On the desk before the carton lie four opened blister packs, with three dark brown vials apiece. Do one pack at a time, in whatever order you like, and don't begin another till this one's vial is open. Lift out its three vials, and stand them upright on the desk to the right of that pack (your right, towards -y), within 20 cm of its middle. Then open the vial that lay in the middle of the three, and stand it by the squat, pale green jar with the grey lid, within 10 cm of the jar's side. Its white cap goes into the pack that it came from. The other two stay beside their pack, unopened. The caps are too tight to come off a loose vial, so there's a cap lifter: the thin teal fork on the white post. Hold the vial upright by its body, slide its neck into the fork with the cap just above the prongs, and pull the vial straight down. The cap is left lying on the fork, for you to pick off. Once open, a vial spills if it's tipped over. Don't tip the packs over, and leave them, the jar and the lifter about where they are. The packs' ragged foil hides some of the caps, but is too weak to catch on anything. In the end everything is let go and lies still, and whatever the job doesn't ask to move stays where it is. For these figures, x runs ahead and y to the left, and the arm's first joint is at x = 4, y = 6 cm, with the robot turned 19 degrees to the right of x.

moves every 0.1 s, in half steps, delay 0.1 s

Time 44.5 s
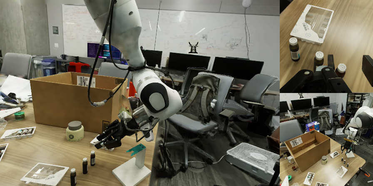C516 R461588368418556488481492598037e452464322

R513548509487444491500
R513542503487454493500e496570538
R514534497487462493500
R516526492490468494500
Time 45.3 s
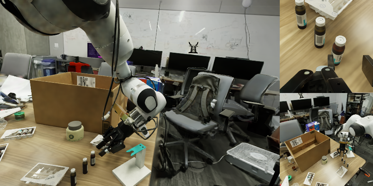C516 R461602372430560462449495586037e452480331

R510502488488480495500
R510502488488480495500
R510498488488484495500
R509492487490486494500
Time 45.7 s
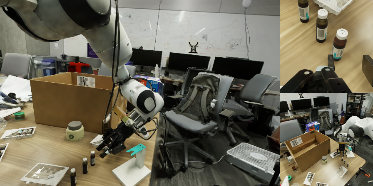C516 R461605373432560458444495583037e452484332

R510486484490490494500
R510482484490490494500
R510480484490492494500
R510480484490492494500
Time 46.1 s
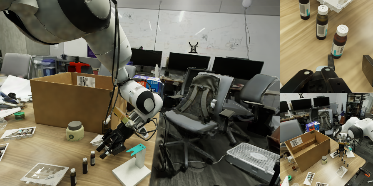C516 R462606373433560456443495582037e452485332

R507482487490494494500
R504486491493496495500
R502490495493500495500
R501494497
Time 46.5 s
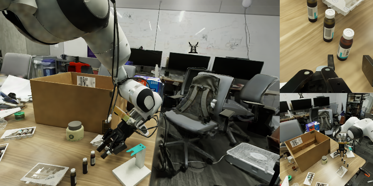C516 R463604371436560452439499579037e451485333

R499496498
R499496498
hold
hold
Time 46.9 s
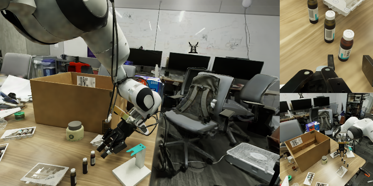C516 R463604371437560451440501580037e450485333

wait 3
R487510493
R479516490
R472522489
R475522495
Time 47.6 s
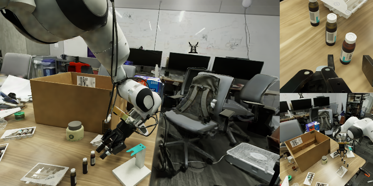C516 R462604370436559451440502580037e450484333

R477522498
R482520500
R483520502506500499500
R485520501506500499500
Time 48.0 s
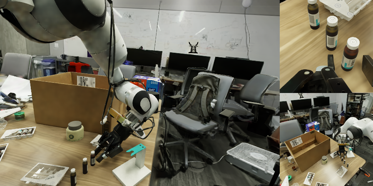C516 R459606368436558449440503580037e449484333

R485520501507502501500
R486520498507502501500
R487518502507502501500
R489514505509500500500
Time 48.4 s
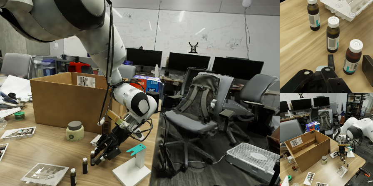C516 R458608366436558449440504580037e448484333

R492512511509500500500
R493508513509500500500
R495508512509500500500
R496510511509500500500
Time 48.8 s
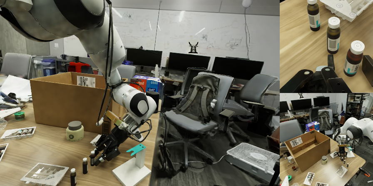C516 R457608366437559449440504580037e448483333

R496508509507500501500
R495506507
R497502504
hold
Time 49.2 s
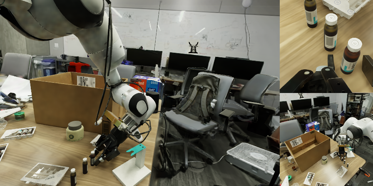C516 R457609367437560451439501580037e448483333

hold
hold
R500500500500502500462
R500500500500502500462
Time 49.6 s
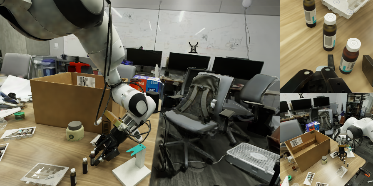C516 R456609367437560451440501580036e448483333

R502500499500500500465
R502500499500500500474
R502476499500500500482
R502454499500500500482
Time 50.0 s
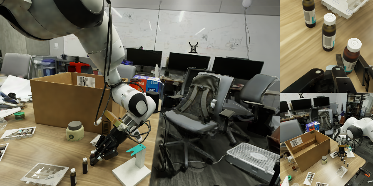C516 R456609367436560452440501580017e448482333

R505420497500488500482
R509392491498476501490
R514372484496460500490
R518368478495450498490
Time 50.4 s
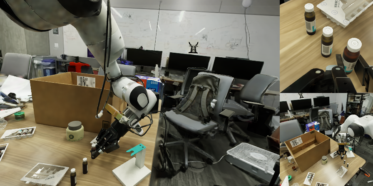C516 R457600368438561450436499577017e446477332

R521374474495444498490
R527384473496442497490
R532396470495440498490
R537404470494440496490
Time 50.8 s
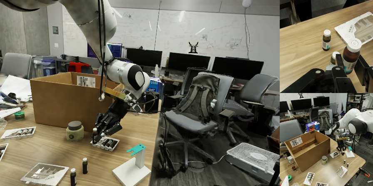C516 R459582366453561436419498558017e441468329

R541414470494440496490
R542422472494442496490
R543432470494442496490
R545438469495442498490
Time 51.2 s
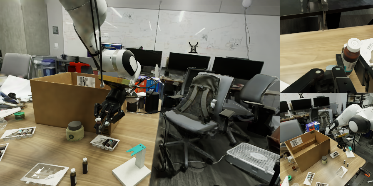C516 R463570364474562426405499532017e436462327

R545446469495442498490
R546452470496442497490
R547466474498442496490
R548474476500442496490
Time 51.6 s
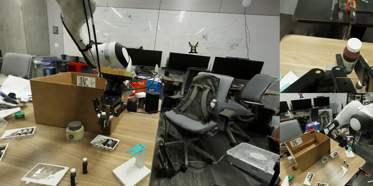C516 R468563360495560420400499505017e431457325

R546486477500440496490
R545492478500440496490
R544502480498440496490e487458462
R542510481498440496490e492460462
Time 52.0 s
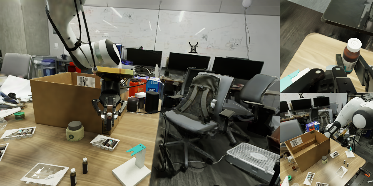C516 R474563357518560422403499477017e427451321

R543520483501442497490
R543528483502442499490
R544536485502442499490
R540542487502442499490
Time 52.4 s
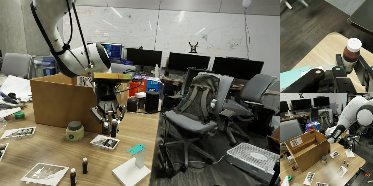C516 R479568354539560430413500450017e426447317

R536552491501440497490
R532558493501440497490
R530568496501440497490
R527572500501444497490
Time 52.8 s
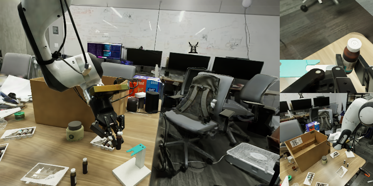C516 R484578351557561445431499428017e425445315

R522552504503460496490
R521548510504468494490
R521546516504472494490
R523544520503474492490
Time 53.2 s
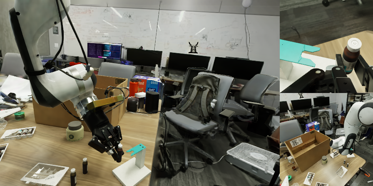C516 R485587348566562458448497415017e425445315

R522542518503476492490
R521536521504480491490
R520528521505484493490
R522518527505490493490
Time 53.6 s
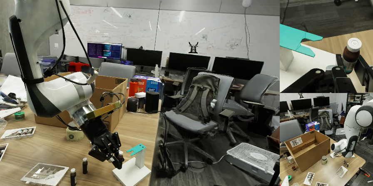C516 R486593348570562465457497410017e425448318

R525512532505494493490
R529508535504496491490
R531508540504496491490
R531508540504496491490
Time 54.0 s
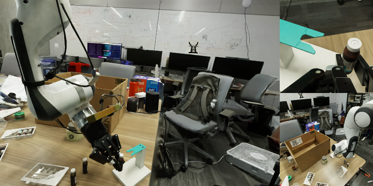C516 R487595348571562466459497409017e425449319

R529508539504496491490
R526506534504496494490
R523504533504496494490
R521504530504496494490
